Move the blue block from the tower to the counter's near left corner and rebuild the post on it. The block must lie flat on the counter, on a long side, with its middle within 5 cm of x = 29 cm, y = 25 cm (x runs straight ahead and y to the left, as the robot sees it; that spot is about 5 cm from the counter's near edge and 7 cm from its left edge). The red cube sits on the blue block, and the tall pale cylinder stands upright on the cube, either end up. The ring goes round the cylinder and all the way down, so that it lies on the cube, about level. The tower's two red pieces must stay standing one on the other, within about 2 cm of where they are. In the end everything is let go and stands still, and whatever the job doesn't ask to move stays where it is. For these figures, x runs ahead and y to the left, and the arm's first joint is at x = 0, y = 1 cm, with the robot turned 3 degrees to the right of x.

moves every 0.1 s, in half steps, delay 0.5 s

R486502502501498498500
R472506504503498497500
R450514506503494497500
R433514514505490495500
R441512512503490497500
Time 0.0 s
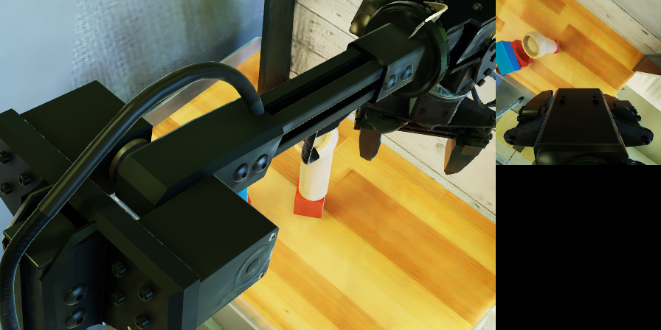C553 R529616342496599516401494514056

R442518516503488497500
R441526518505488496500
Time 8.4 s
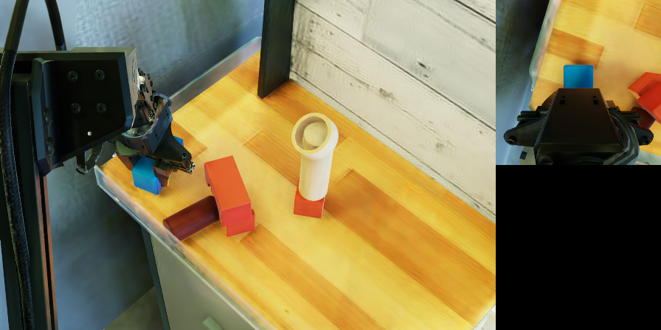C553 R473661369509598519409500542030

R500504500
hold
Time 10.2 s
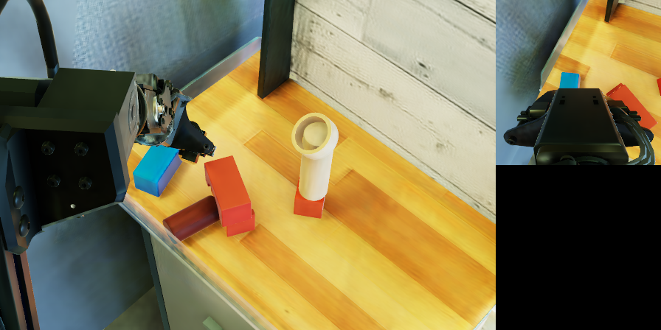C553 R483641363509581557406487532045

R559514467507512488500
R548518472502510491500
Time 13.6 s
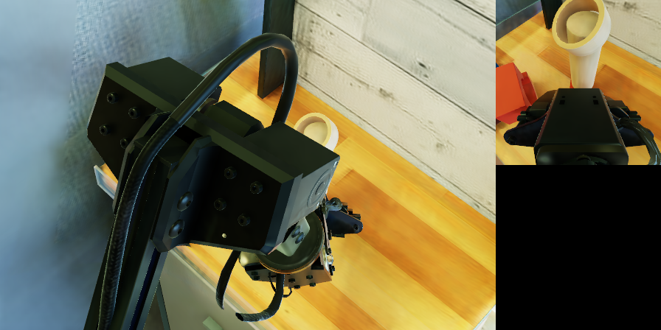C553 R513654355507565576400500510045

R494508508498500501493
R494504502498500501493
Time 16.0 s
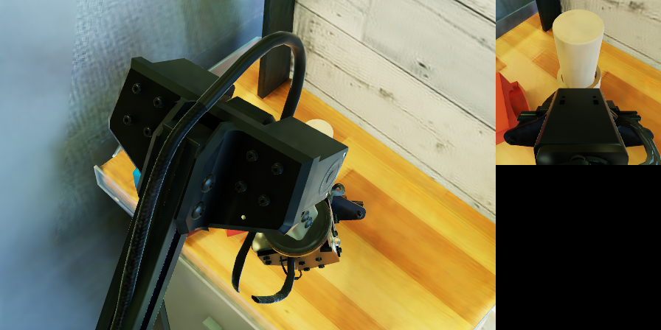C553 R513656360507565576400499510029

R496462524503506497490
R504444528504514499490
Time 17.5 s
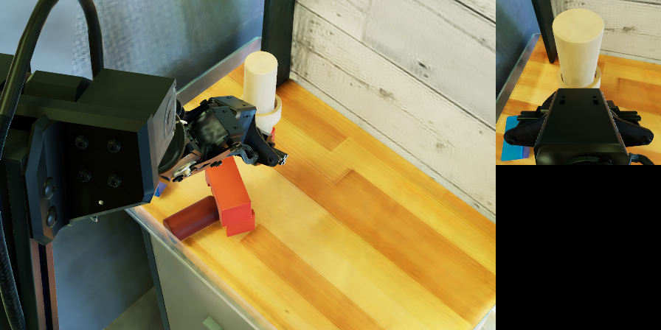C553 R495641367541567562417499556029

R452526507
R469522502499502498490
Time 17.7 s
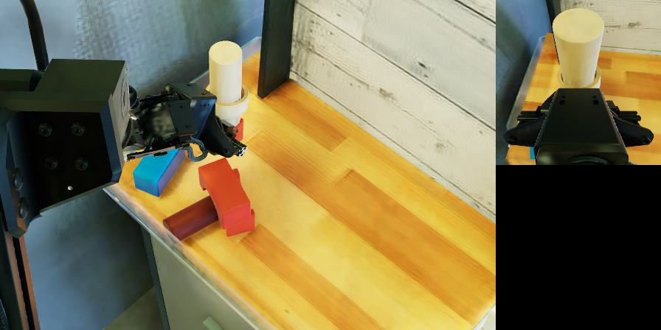C553 R488640369547566558424498565029

R480522501
R484522502
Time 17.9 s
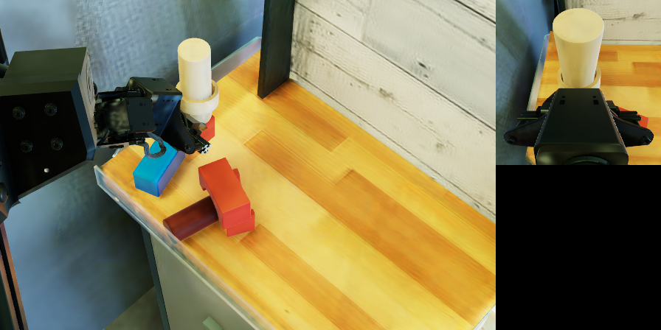C553 R481641370550566556427497568029

R486520502
R490518503
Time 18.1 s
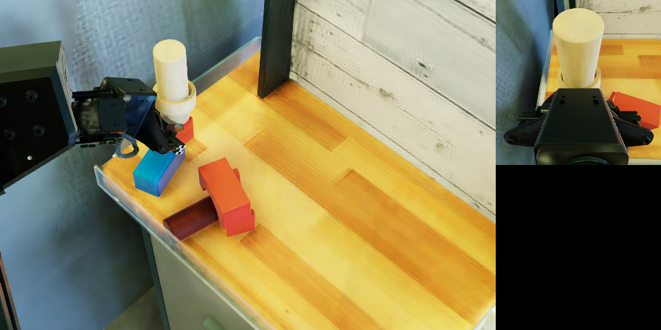C553 R476644370551566555427498568029

R493514506
R497514503
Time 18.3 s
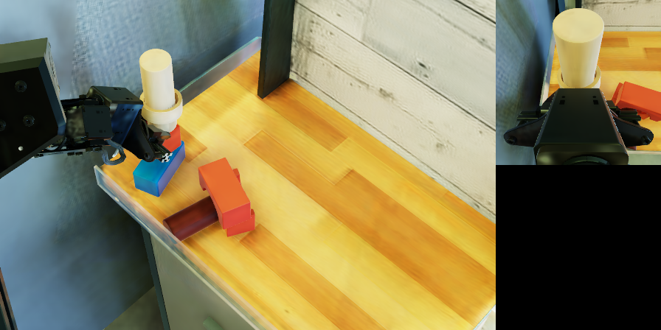C553 R474646370551567555428498570029

R497510503
R497514503
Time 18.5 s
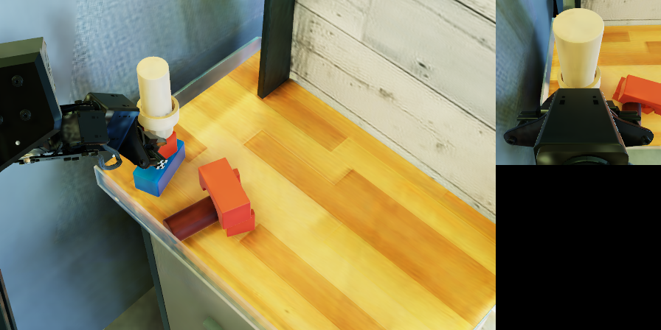C553 R474648370551567554429498570029

R498520501501500496490
R498520499
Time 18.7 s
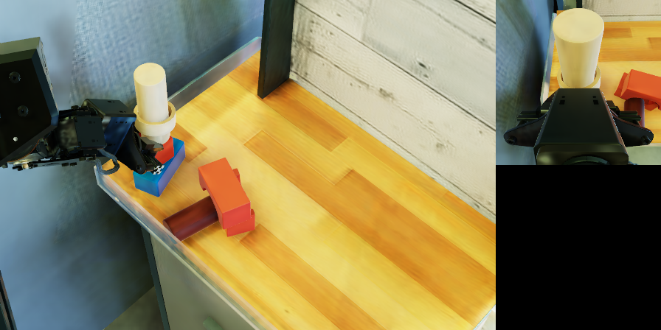C553 R473649370551567554429498570029

R497518497
R501518496
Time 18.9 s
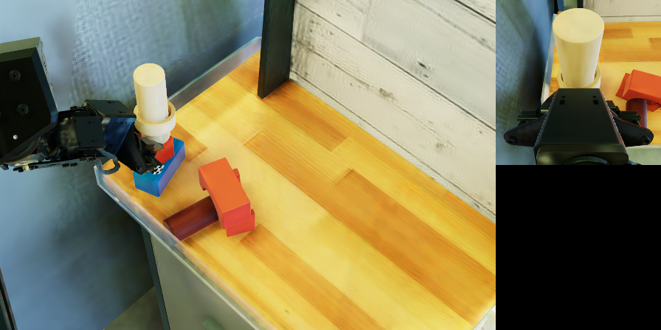C553 R473649371551566555429497570029

R501516496496502499518
R499516496496502499518
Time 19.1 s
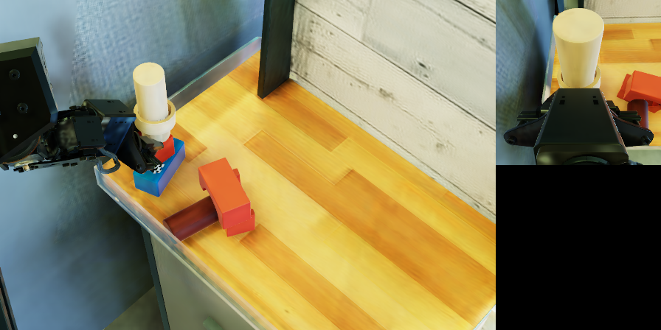C553 R473649371552564556429497570029

R498518494496500499515
hold
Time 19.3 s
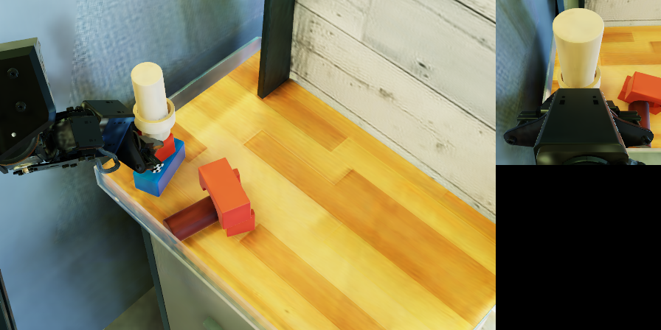C553 R473649371553563557429497570029

R499494504
R499496502
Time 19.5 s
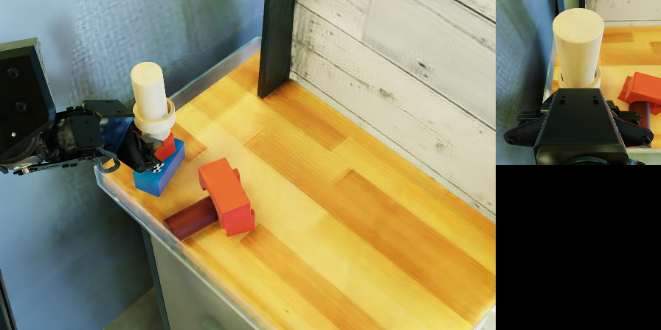C553 R473651371553564556428498570037

R499496502
hold
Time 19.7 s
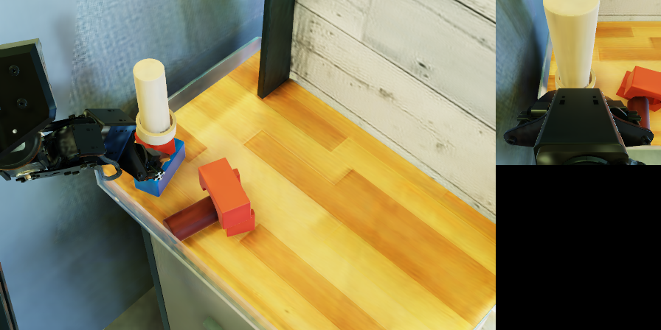C553 R473653370553565555429500570045

hold
R500498500500500500511
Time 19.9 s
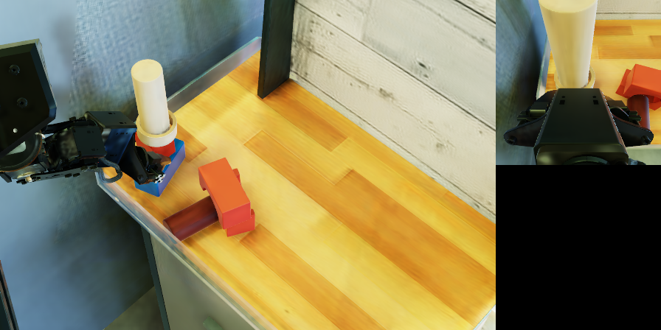C553 R473653370553564555429500570045

R498494501500500500511
R503484503509500493506
R507476502515500486500
R517476510514500482500
R526480518512504484500
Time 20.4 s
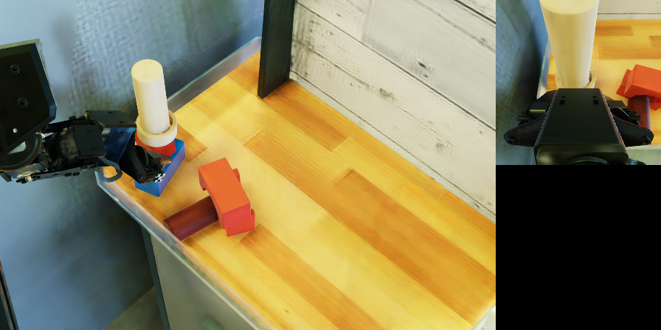C553 R473653370553565555429499570050

R520488511508504492495
R509496504503502497495
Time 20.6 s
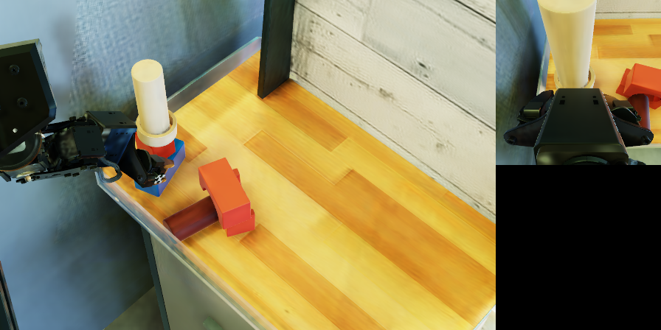C553 R473652371554564555429499571055

R504500501502500499490
R504500501501500498493
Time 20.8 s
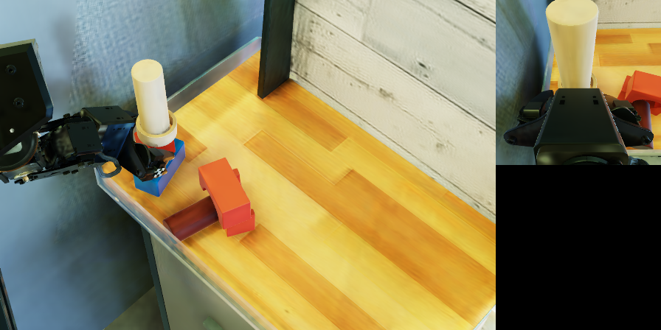C553 R474649372558556560429499570055

R506500498499500498460
R506502498499500498460
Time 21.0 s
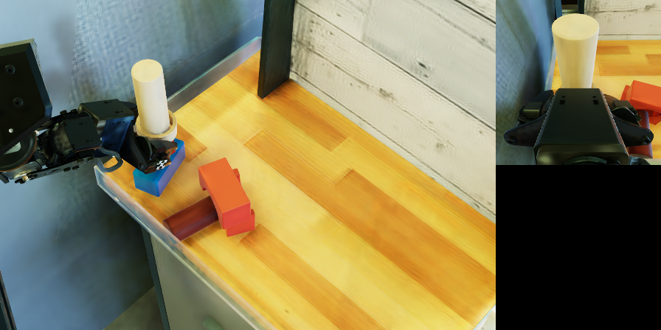C553 R475647373559553561429499570054

R497494497498498499461
R492488492496498501462
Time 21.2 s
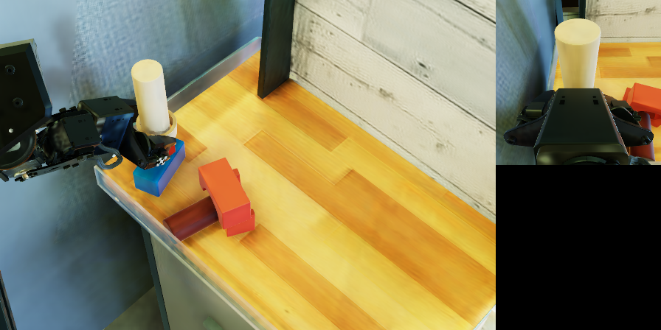C553 R475647373559553561429498570047

R491478496499498502462
R493474498
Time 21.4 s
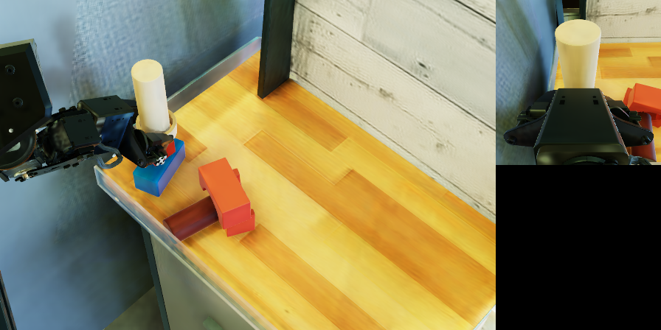C553 R475647374559553561428498570040

R495476497
R497478497
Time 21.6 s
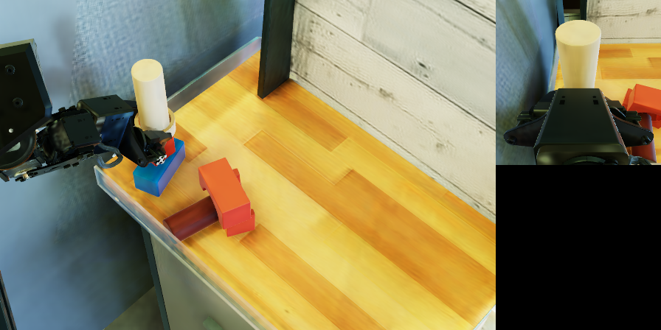C553 R475647374559553561428498570040

R499496498
R501510498499500498490
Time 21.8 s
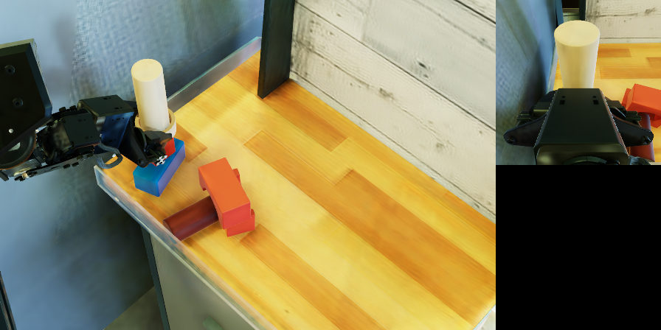C553 R475646373559553561429499570040

R499512498
R498512499
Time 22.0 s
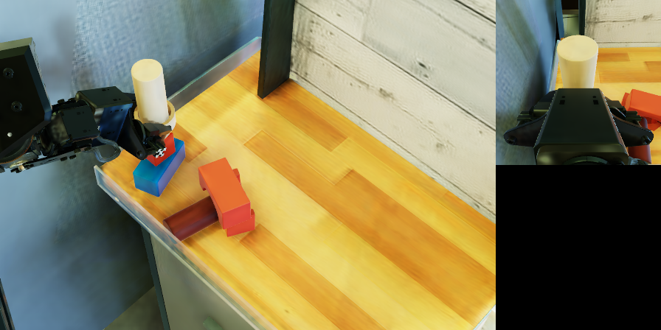C553 R475643374559553561429498570040

R498516499500500500490
R498518501
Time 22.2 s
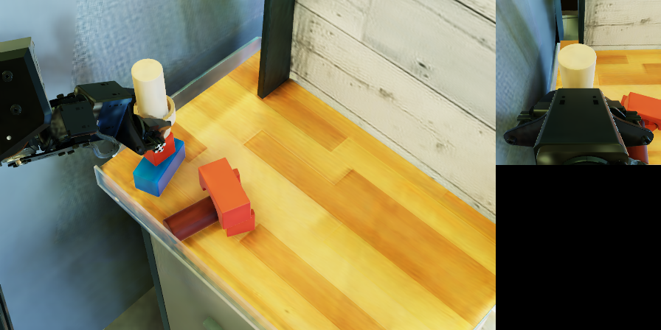C553 R475642374559553561429498571040

R498518499
R497516497
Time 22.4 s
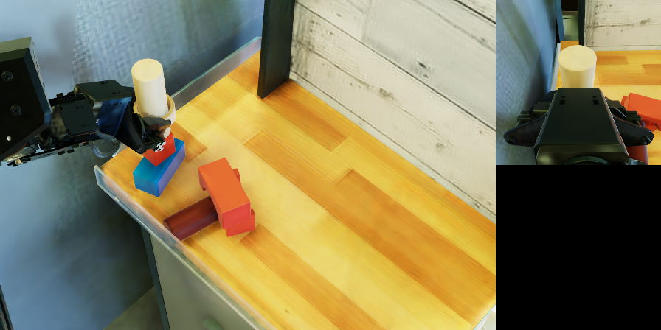C553 R475643373559553561429499570040

R498508501
R496504501
